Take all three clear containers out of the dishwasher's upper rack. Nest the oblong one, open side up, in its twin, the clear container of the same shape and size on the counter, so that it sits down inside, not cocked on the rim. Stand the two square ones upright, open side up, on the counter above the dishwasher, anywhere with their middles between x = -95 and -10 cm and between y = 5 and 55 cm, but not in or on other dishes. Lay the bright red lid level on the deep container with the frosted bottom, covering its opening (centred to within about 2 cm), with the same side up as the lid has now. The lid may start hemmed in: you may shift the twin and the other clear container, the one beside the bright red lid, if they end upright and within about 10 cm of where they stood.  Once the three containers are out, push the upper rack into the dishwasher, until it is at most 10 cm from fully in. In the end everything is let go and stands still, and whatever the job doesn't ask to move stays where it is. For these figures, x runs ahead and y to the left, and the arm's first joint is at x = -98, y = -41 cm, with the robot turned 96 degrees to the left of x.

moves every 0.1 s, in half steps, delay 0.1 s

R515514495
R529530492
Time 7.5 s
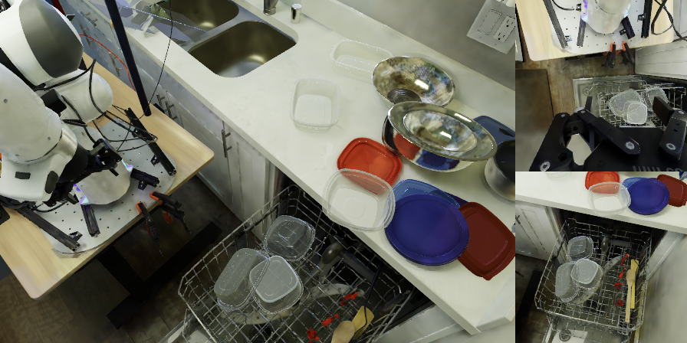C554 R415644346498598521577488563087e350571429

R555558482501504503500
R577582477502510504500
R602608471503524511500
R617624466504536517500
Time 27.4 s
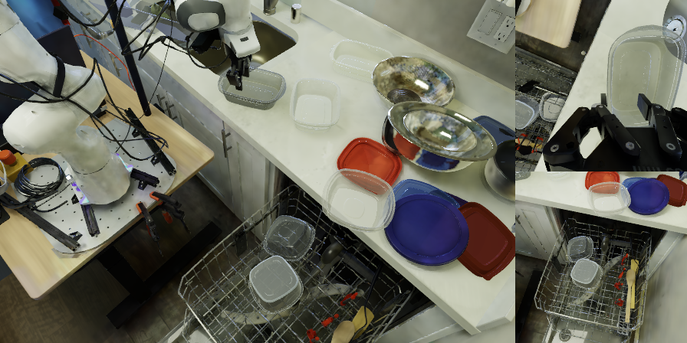C554 R486674461505599513535486593050e379561419

R505540491500498500500
R506558490
R508570491501496498500
R506568494
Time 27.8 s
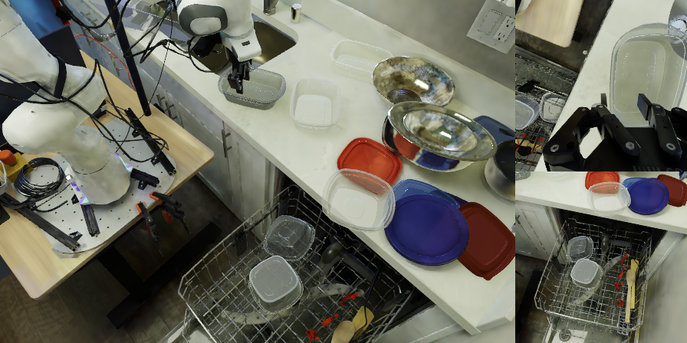C554 R486679459504599512534487593050e383561417

R504562498
R502552501
R501548503
R501534503501504498460
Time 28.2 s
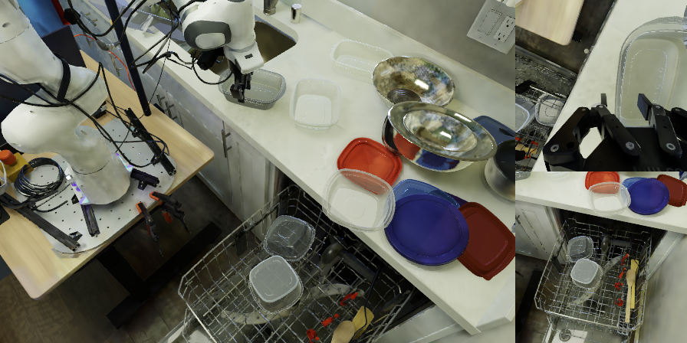C554 R487687459503599513532487594050e390561414

R499524502499504497460
R499516502499504497460
R501510503500504496461
R501508503499504494470
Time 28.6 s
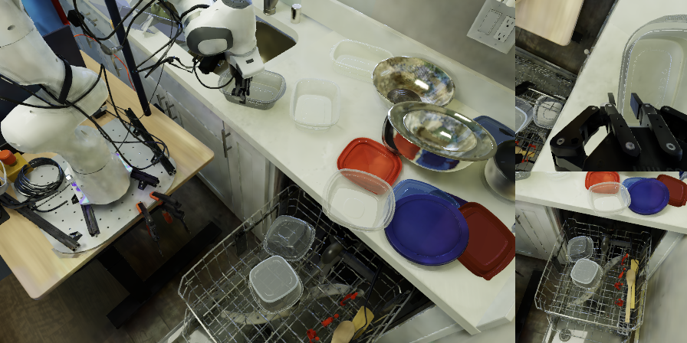C554 R487689459502599514532486594020e392561412

R499508502499506494480
R497486501498504496488
R497464498498502499490
R496424495498504499490
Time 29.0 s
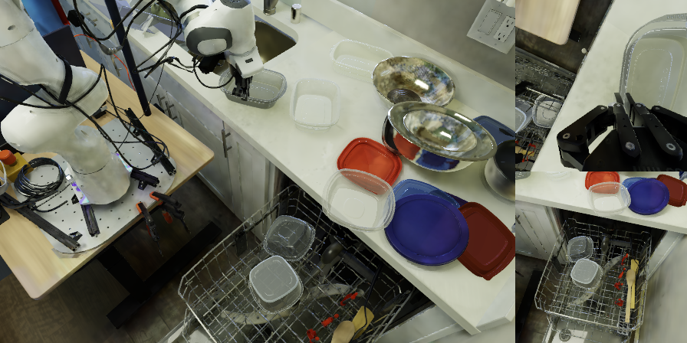C554 R488689459504599514533486593010e392561413

R497386498498504499490
R510372499498514499490
R521374501499526497490
R541408502501552498490
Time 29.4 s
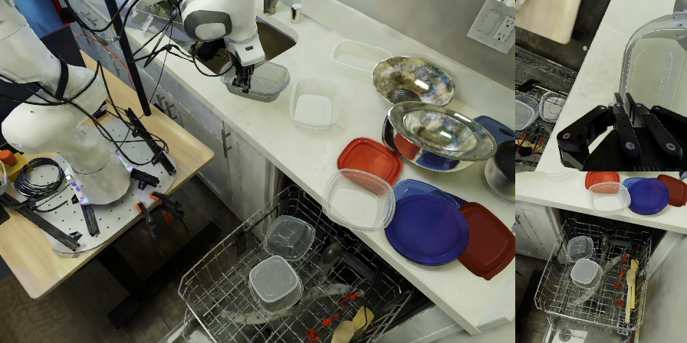C554 R490675458506599511539487591010e384561417

R560440502504574500490
R577466498505588503490
R588480495504594505490
R598484501507598504490
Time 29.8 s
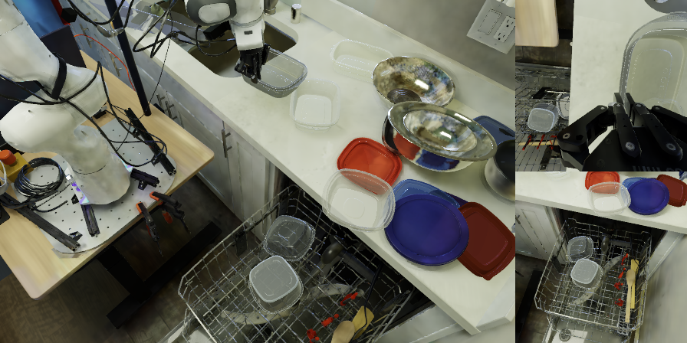C554 R499669456512599505572488568010e386561418

R594486508510590504490
R579484516513570501490
R580482519516568500490
R581482517518574502490
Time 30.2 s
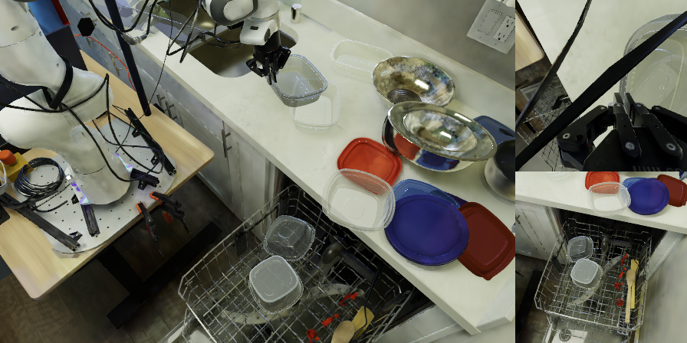C554 R511668455516599498593486533010e399562409

R578488515516574505490
R570494512514572508490
R558502509508560510490
R548504506505550508490
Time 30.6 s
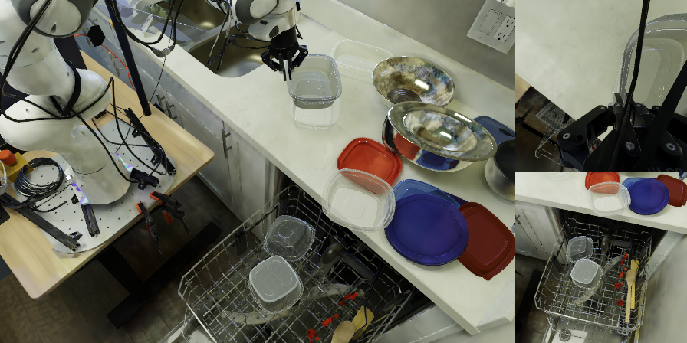C554 R521666455517598499599483500010e411565398

R530514504502532508490
R515524502500520507490
R507522500499510506490
R501516498499504506490
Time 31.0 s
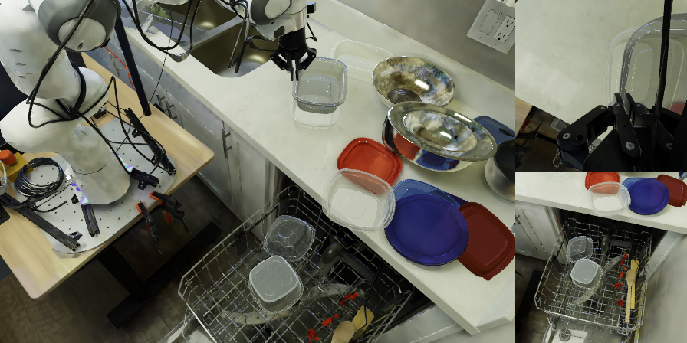C554 R526667456516599498597484483010e418568395

R502508497
R502502497
R502502497
R500502496
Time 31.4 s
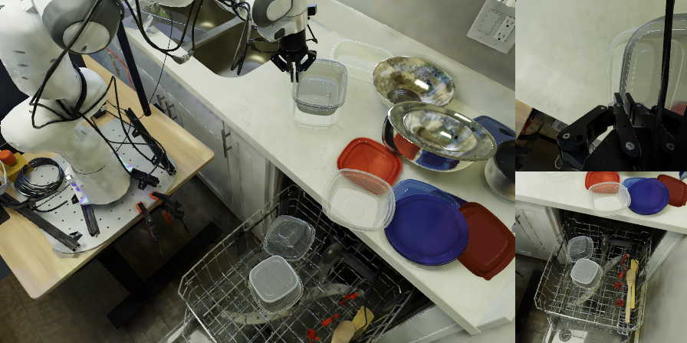C554 R526668457515599498597485482010e420569395

R499504497
hold
hold
hold
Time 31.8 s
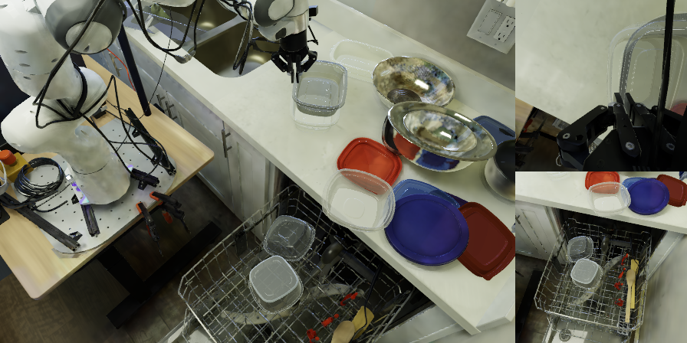C554 R526669456514599497597486482010e420569395

hold
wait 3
R496512500
R494528499502496501490
R494538499
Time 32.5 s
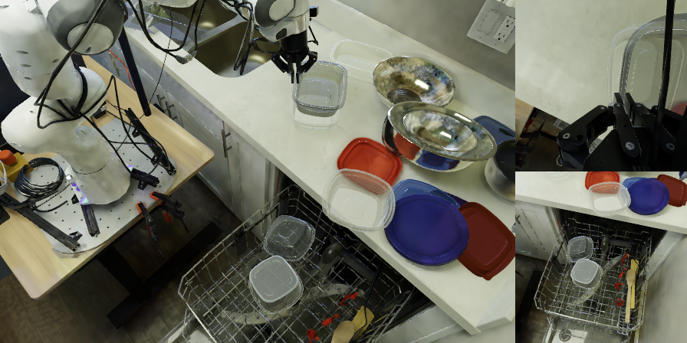C554 R526669456513599497597487482010e421570395

R494548499500494500490
R497550501501494498490
R502550501500494496490
R502550501500496496490
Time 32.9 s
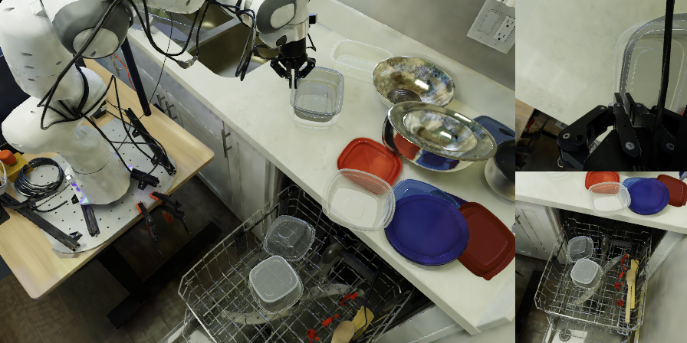C554 R525675456510599497598489483010e423571395

R503548499501496494490
R504546500500498493490
R502544501500500493490
R513532510500496493490
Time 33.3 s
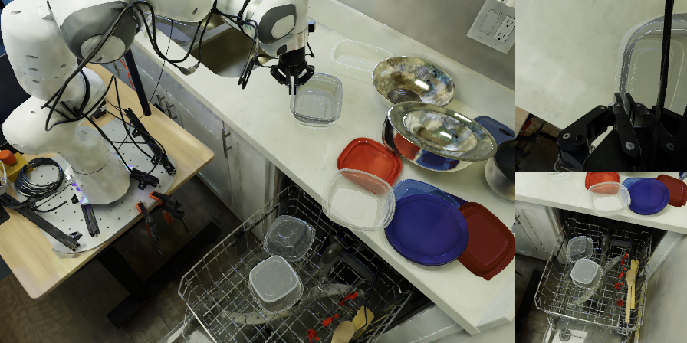C554 R525682455510599498598489484010e426573394

R522520521501492494490
R535510531501488494490
R545504537501486494490
R551504539500484496490
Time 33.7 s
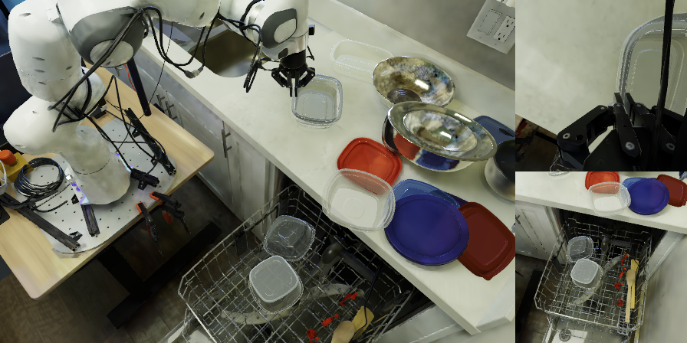C554 R527684458512599498599488488010e429575394

R551504539501482498490
R547506531501484498490
R541506525501486498490
R530506516498490499525
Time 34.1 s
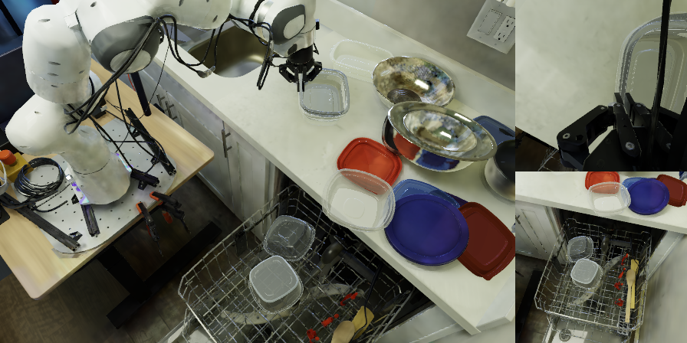C554 R533684463513599500599487494010e434579395

R519504507498492499525
R512502503498496499525
R509502501497496498516
R507482497497496498508
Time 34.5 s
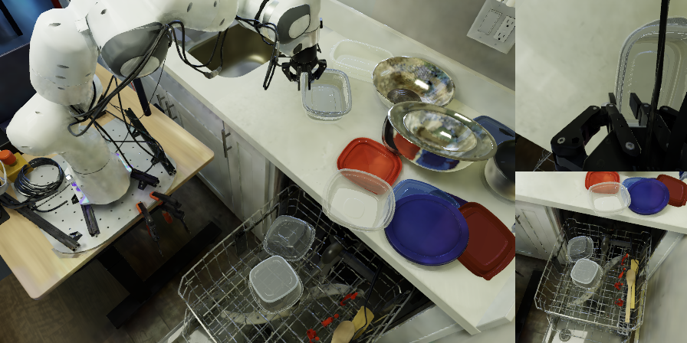C554 R536684465512599501599488496031e436581396

R506464499
R500446484
R491432469
R473420429500500500500
